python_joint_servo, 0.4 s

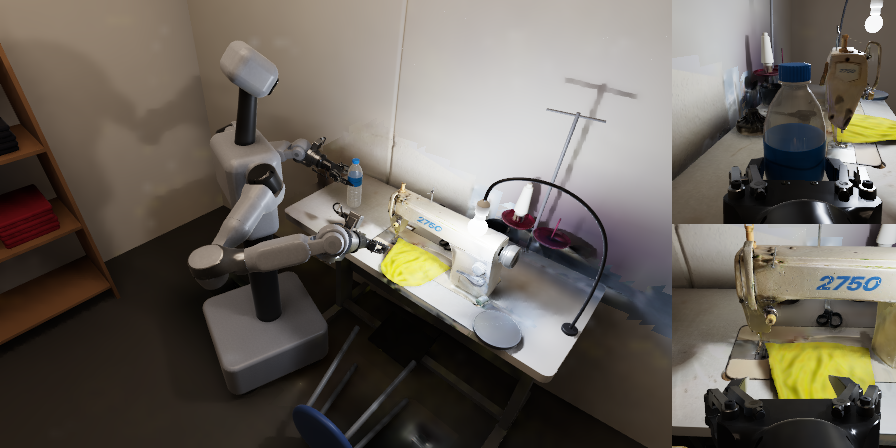R joints -131 52 110 123 51 -34 -52, 303 -441 930, 77 32 -56, 38 -92 -1, 88. L joints 45 -42 1 -125 -49 30 12, 451 -21 905, 51 -81 -27, -85 -53 0, 63. Camera -320 -1334 1834, 36 71 -61, 89 -46 0
right.servo_j([-2.280, 0.911, 1.912, 2.139, 0.890, -0.587, -0.904])
right.gripper.move(0.088)
left.servo_j([0.784, -0.736, 0.009, -2.183, -0.848, 0.526, 0.213])
left.gripper.move(0.063)

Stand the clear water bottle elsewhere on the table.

left.servo_j([0.701, -0.729, 0.052, -2.179, -0.896, 0.538, 0.183])
left.gripper.move(0.022)
